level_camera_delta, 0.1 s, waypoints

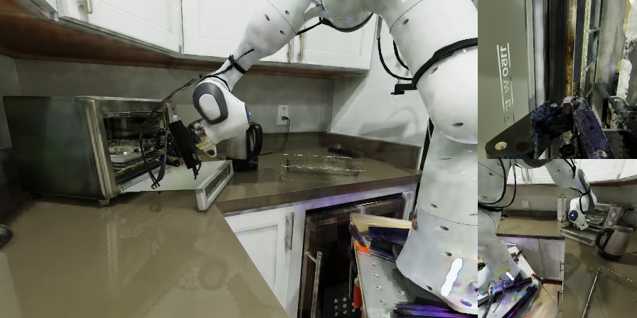R -283 164 737, -90 40 16, -40 -91 5, 16. Camera 264, 0 23 97, 100 -1 0

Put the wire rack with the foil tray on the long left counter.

R590490480499500505484
